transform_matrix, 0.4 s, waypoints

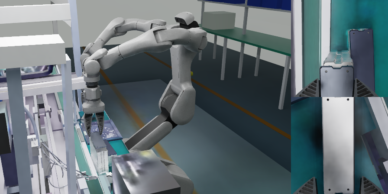R 234 -353 59, 0 0 -100, 90 -43 0, 63. L 347 257 162, 0 0 -100, -100 3 0, 49. Base. Camera 668 1675 870, -36 -87 -34, -92 38 0
right matrix: 0.434 0.901 -0.003 0.234 0.901 -0.434 0.002 -0.353 0.001 -0.003 -1.000 0.059; gripper: 0.063
left matrix: -0.032 -0.999 0.003 0.347 -0.999 0.032 0.004 0.257 -0.004 -0.003 -1.000 0.162; gripper: 0.049
base: 0.000 0.000 0.000

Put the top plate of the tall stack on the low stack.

right matrix: 0.352 0.936 -0.004 0.212 0.936 -0.352 0.001 -0.324 0.000 -0.005 -1.000 0.053; gripper: 0.064
left matrix: -0.001 -1.000 -0.004 0.305 -1.000 0.001 0.002 0.224 -0.002 0.004 -1.000 0.158; gripper: 0.005
